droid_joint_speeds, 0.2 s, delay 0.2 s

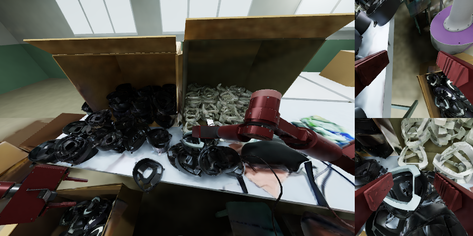R joints 18 65 30 -117 41 98 72, 649 -119 911, 64 17 -75, 8 -99 -15, 63. L joints 44 57 -106 -104 99 -106 -78, 419 433 800, 12 -71 -70, -89 23 -39, 76. Base. Camera 320 0 1305, 74 2 -67, 1 -100 -2

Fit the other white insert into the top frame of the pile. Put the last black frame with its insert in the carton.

[0.00, 0.00, 0.00, 0.00, 0.00, 0.00, 0.00, 0.31, -0.86, 0.14, 0.96, 0.30, -0.01, -0.12, 0.78, 0.18, 0.000, 0.000, 0.00]
